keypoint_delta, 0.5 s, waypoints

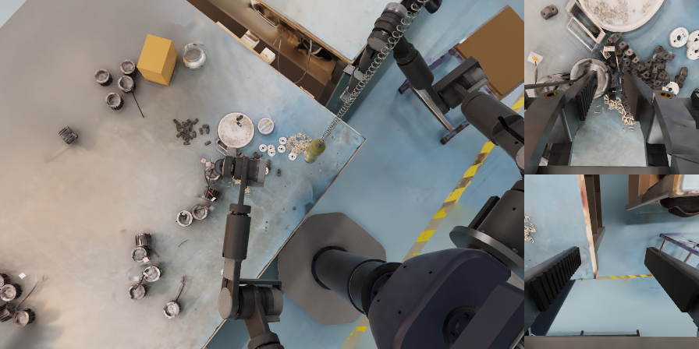R 303 1261 433, 5 100 -3, 66 -1 75, 74. L -73 1334 214, -1 99 17, 100 0 8, 34. Camera 1376, 1 99 14, 100 -1 0

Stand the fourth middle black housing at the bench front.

R501500502 L498502500465500498533500503
